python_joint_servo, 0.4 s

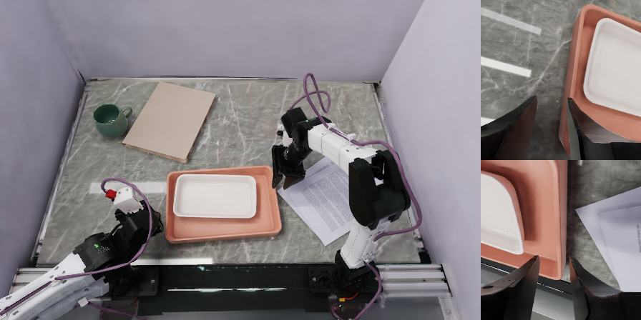R joints 21 102 72 -52 -16 18, 273 -140 81, 2 31 -95, 7 -95 -31, 36. L joints -51 21 13 -38 -42 -55, 172 235 80, 85 2 -53, 21 -93 30, 35. Camera -190 6 966, 52 -3 -85, -2 -100 2
right.servo_j([0.361, 1.783, 1.252, -0.908, -0.285, 0.310])
right.gripper.move(0.036)
left.servo_j([-0.886, 0.366, 0.233, -0.666, -0.724, -0.968])
left.gripper.move(0.035)

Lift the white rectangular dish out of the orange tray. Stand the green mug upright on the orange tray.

right.servo_j([0.435, 1.545, 1.025, -0.667, -0.264, 0.531])
left.servo_j([-0.380, 0.634, 0.353, -0.394, -0.277, -0.503])
left.gripper.move(0.036)
